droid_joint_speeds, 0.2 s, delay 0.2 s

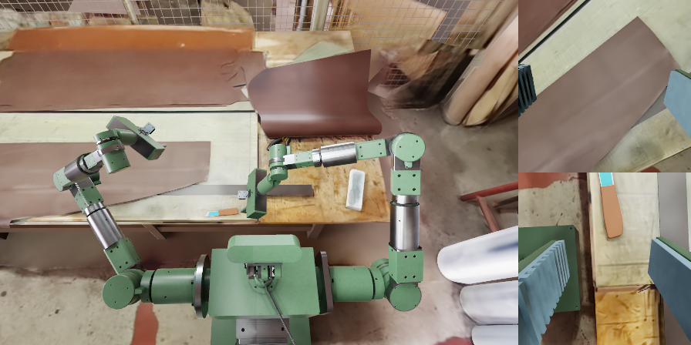R joints 38 93 -17 -97 123 47 1, 299 56 143, 7 38 -92, 100 -3 6, 51. L joints -18 56 -42 -110 -88 123 -31, 458 365 332, 56 -3 -83, -53 -78 -33, 86. Camera -118 14 1136, 48 -1 -88, -1 -100 0

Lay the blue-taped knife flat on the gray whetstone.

[-0.33, 0.36, -0.05, 0.47, 0.00, 0.12, -0.26, 0.47, 0.00, 0.00, 0.00, 0.00, 0.00, 0.00, 0.00, 0.00]
